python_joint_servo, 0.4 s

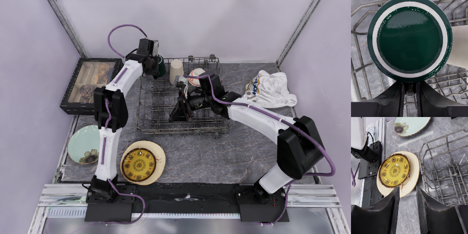R joints 35 95 68 -6 -53 -2, 261 51 207, -6 95 -31, 91 -7 -41, 26. L joints -15 138 127 -37 -2 -8, 586 148 105, 65 -14 -75, -14 -99 7, 13. Camera -109 15 853, 49 3 -87, 1 -100 -3
right.servo_j([0.608, 1.664, 1.192, -0.097, -0.931, -0.031])
right.gripper.move(0.026)
left.servo_j([-0.265, 2.412, 2.215, -0.639, -0.036, -0.139])
left.gripper.move(0.013)

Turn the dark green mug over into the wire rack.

right.servo_j([0.738, 1.627, 1.120, -0.177, -0.779, -0.440])
right.gripper.move(0.025)
left.servo_j([-0.278, 2.460, 2.173, -0.580, -0.091, -0.101])
left.gripper.move(0.000)
